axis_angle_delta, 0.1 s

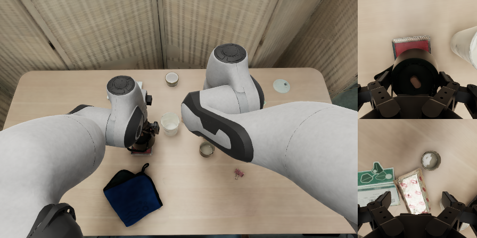R 522 -144 163, 0 0 -100, -50 87 0, 85. L 515 109 70, 0 0 -100, -15 -99 0, 79. Camera 185 -21 878, 43 -2 -90, -5 -100 0

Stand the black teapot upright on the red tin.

right position: 0.0 0.0 0.0; rotation: 0.73 -0.62 -0.29 0.1; gripper: 8.5
left position: 0.0 0.0 0.0; rotation: 0.32 0.93 -0.21 0.1; gripper: 8.5
